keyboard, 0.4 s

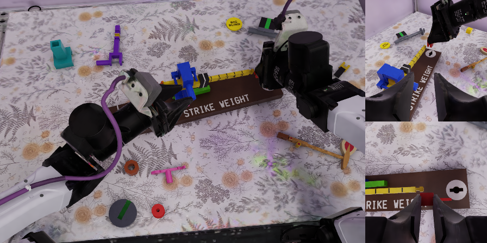R 181 667 448, -26 53 81, 97 12 23, 16. L -8 569 322, 78 -5 62, 62 0 -78, 26. Camera 813, -1 91 42, 100 1 0

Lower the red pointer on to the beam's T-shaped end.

R> w1 x16
